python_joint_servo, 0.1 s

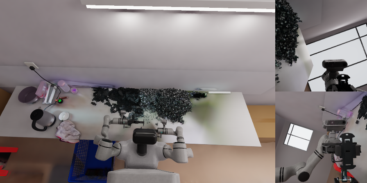R joints 1 114 -99 -63 -67 -91 132, 193 -4 184, 2 100 0, 33 0 -94, 28. L joints -18 -115 90 50 68 93 -137, 257 -4 204, -2 -100 0, -33 1 94, 28. Camera -90 11 1431, 48 3 -88, 4 -100 -1
right.servo_j([0.014, 1.993, -1.725, -1.094, -1.170, -1.587, 2.303])
right.gripper.move(0.028)
left.servo_j([-0.314, -1.999, 1.575, 0.880, 1.181, 1.619, -2.395])
left.gripper.move(0.028)

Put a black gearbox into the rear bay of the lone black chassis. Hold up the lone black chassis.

right.servo_j([0.017, 1.992, -1.732, -1.101, -1.167, -1.577, 2.308])
right.gripper.move(0.026)
left.servo_j([-0.319, -1.999, 1.573, 0.874, 1.176, 1.622, -2.392])
left.gripper.move(0.000)
